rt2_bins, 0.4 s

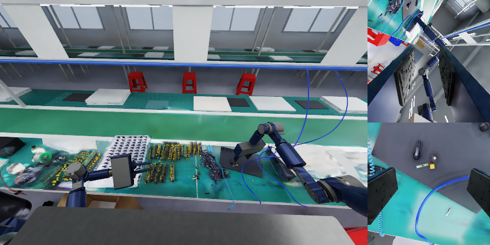R 588 -374 108, 11 0 -99, 26 -96 3, 79. L 442 180 234, 25 -97 -5, 63 13 77, 26. Base. Camera 111 0 829, 75 2 -66, 3 -100 1

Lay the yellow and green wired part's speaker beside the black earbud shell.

1 128 128 128 128 128 128 18 128 128 128 128 128 128 180 128 128 128
